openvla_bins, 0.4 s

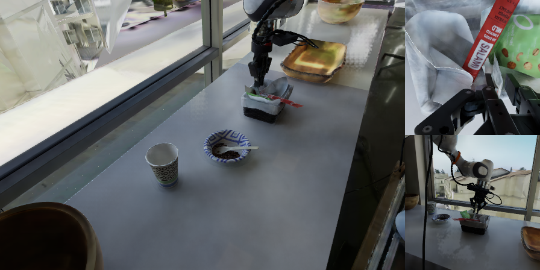R 215 -198 896, 4 87 48, -65 39 -65, 21. Camera 563, -5 -76 -65

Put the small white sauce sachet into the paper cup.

128 133 131 129 128 128 63
